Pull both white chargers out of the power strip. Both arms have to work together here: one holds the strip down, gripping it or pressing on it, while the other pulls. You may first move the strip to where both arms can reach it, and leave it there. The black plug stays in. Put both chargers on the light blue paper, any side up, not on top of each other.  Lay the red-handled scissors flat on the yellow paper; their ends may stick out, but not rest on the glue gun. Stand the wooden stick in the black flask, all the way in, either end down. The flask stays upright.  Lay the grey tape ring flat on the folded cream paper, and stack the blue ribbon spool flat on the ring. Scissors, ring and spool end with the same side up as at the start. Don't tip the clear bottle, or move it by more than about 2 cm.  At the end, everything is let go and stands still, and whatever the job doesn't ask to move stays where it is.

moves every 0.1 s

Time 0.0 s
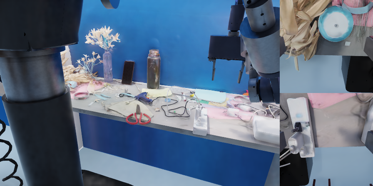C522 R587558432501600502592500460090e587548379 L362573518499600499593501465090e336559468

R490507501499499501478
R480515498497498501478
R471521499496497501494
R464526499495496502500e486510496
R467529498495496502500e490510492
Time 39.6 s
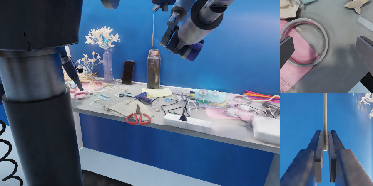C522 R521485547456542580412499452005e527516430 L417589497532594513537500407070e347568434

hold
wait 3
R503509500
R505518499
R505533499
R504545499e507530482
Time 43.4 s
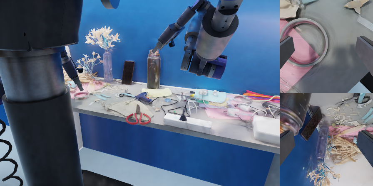C522 R522541515447576538454511412070e545534419 L417589497532594513537500407070e347568434

R487520455492465483500
R487520456492465483500
R486522456494465483500
R486523455496465483500
R485526454501464484500
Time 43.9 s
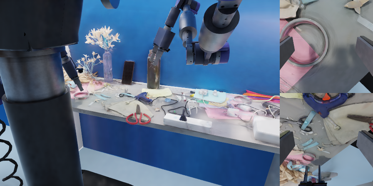C522 R515553491465593498524507403070e548531421 L417589497532594513537500407070e347568434

R485528453504464486500
R484533451507464487500e493531475
R484534451510463489500e496536468
R483535450511464490500
R483535451511464489500
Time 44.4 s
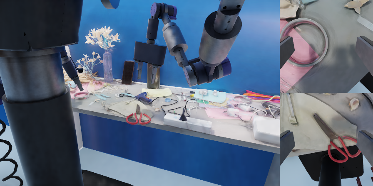C522 R505571464490600499583508445070e548546407 L417589497532594513537500407070e347568434

R485535452510466490500
R485534453510468492500
R486531457509473494500
R488529461508479496500
R491523470507485498500
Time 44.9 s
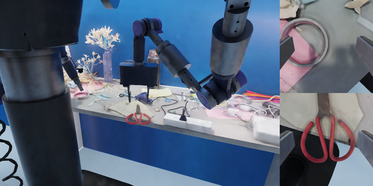C522 R497587441499599515600502494070e556557389 L417589497532594513537500407070e347568434

R493518477505490499500
R497509488502496499500
R499502497
hold
hold
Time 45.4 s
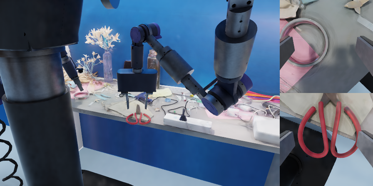C522 R496591436499598518600501500070e559560383 L417589497532594513537500407070e347568434

hold
R502510501503500501475
R505521503507500501475
R506525501505500500492
R503523500503500500500
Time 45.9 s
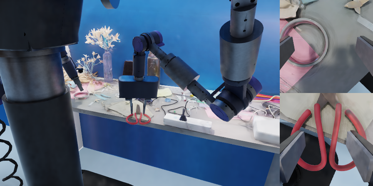C522 R497598438497597525600503500046e563561377 L417589497532594513537500407070e347568434

R501518500
R501514500
R500507500
R500502499
hold
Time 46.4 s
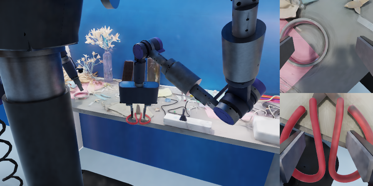C522 R497603438498597526600503500045e565562374 L417589497532594513537500407070e347568434

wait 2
R500501500
R501502500501500499500
hold
R500502500
R500502500
R500502500
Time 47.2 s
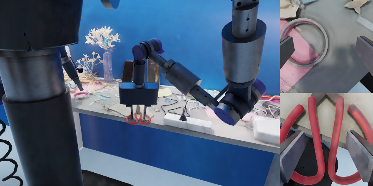C522 R497604438498596527600502500045e565562373 L417589497532594513537500407070e347568434

R500503500
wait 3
R500499500
R500498500
hold
R500499499500500500463
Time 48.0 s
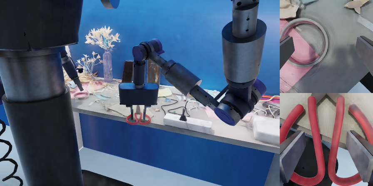C522 R497604438498596527600502500039e565562373 L417589497532594513537500407070e347568434

R500499500500500500463
R500500500500500500477
R500500500500500500477
R500500500500500500477
hold
R500492500
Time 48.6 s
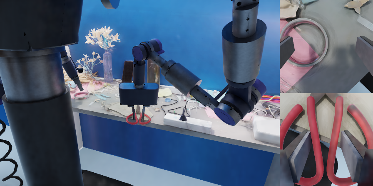C522 R498604438499596527600501500033e565562374 L417589497532594513537500407070e347568434

R500484501
R504475509
R507468516
R513468529500497500490
R517470538500495500490
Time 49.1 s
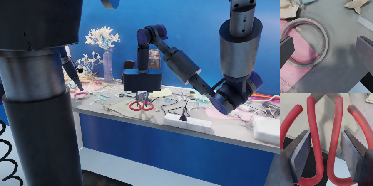C522 R502589447498596527600501503033e566557384 L417589497532594513537500407070e347568434

R522479544501488499490
R526487548501480499490
R529494549501475499490e527480515
R530499550502471499490e526480513
R530501549501470499490
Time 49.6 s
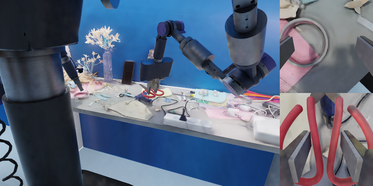C522 R516585472488596525587498549033e578546395 L417589497532594513537500407070e347568434

R530501550501470498490
R529501550501471499490
R529501549501471499490
R526503548501474499490
R522505547501478499490
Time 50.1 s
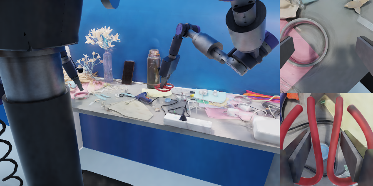C522 R533588499479596518548494588033e582533408 L417589497532594513537500407070e347568434

R517512545501486499490e476488527
R508517543500493500490e467492526
R502522535
R500523530
R499521520
